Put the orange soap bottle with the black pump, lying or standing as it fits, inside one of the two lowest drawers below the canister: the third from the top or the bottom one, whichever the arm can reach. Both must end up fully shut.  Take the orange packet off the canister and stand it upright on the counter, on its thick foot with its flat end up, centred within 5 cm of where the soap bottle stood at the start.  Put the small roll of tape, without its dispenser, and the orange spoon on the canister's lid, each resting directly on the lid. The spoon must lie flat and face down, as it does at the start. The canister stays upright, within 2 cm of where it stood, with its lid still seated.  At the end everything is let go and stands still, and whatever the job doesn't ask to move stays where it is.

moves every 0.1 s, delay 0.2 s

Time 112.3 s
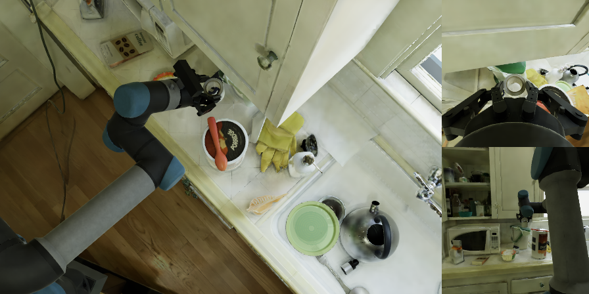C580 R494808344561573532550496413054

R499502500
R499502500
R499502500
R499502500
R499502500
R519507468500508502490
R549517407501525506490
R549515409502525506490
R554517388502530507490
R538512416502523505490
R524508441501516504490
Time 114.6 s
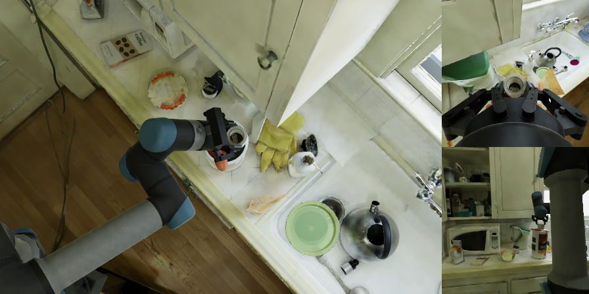C580 R509813312563577514522500402054

R500501501500500500524
R499501501500499500524
R499501502500499500518
R500500502
hold
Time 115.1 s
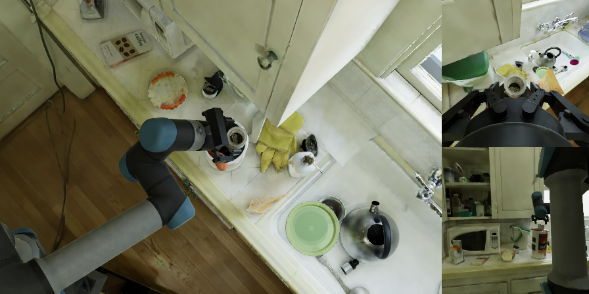C580 R509814311563577514522500402078

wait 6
R498494500
R496488499
R494483498
R492478498
R492477498
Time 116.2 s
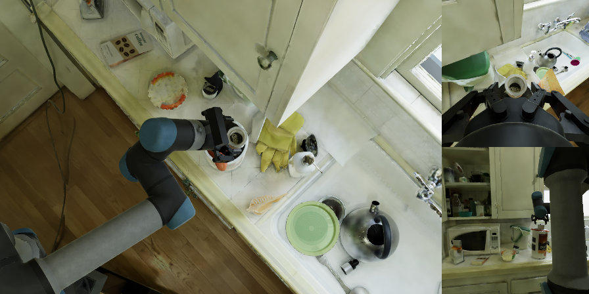C580 R509813312562577514523500403078

R489481494500501500507
R487485490500501500507
R484488487501501500507
R482491484501500500507
R481494482
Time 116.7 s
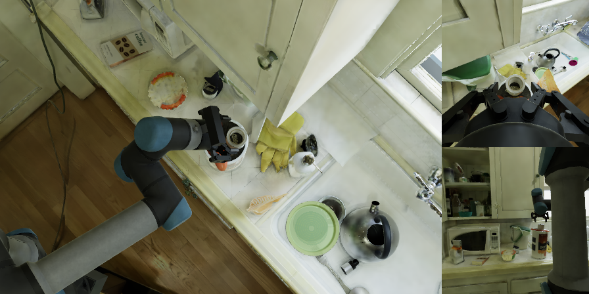C580 R507808311562577514523500403084

R481495481
R482496481
R482496481
R481496481
R481496481
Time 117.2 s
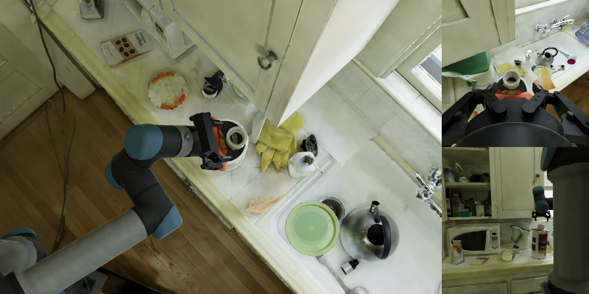C580 R501806306562577515523500403085

R481497481
R481497480
R481497480
R481497481
R481497481
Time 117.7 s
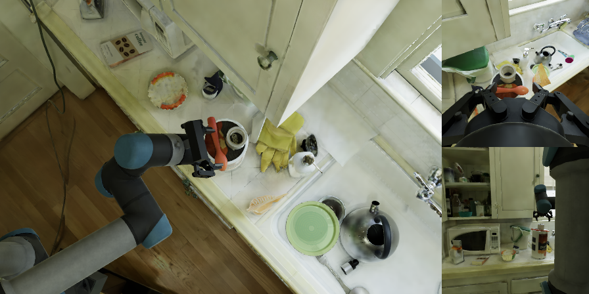C580 R496805301562577515523501403085

R481497481
R481497481
R481498480
R481498480
R481498481
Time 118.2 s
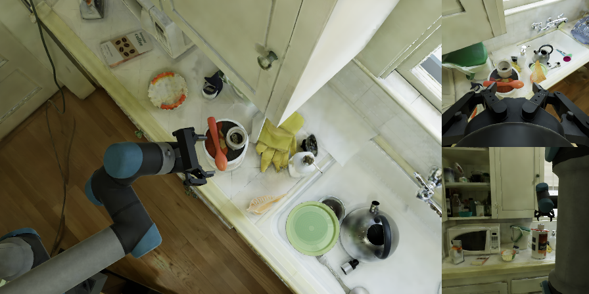C580 R491804296563577515523501403085

R482498482
R485498485
R486499486
R487499487
R488499487
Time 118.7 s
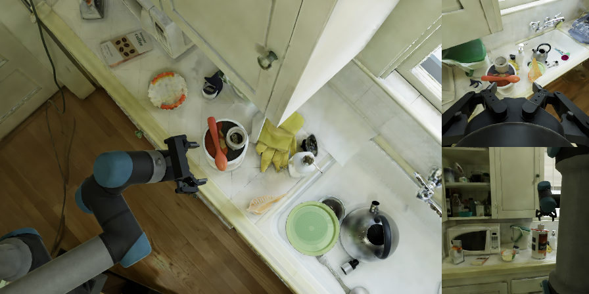C580 R487803291563577515523501403085

R488499488
R489499489
R489499489
R490500490
R491500491
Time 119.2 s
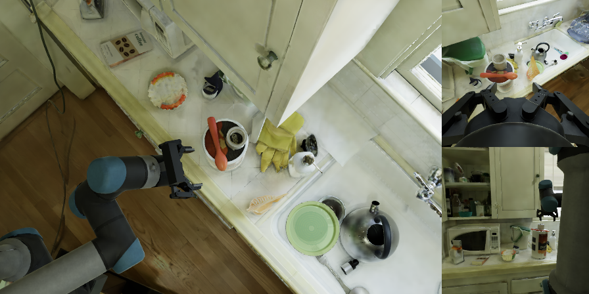C580 R484803288563577515523501403085

R492500491
R492500492
R493500493
R493500493
R494501494
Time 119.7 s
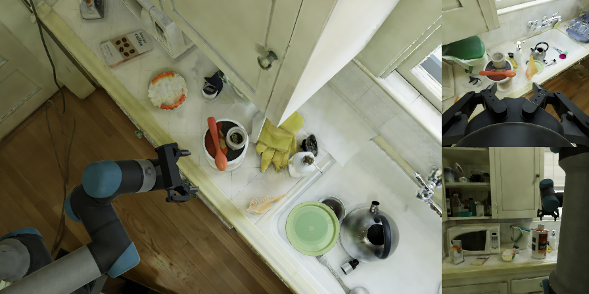C580 R482803286563577515523501403085

R494501494
R495501494
R495501495
R495500495
R495500495
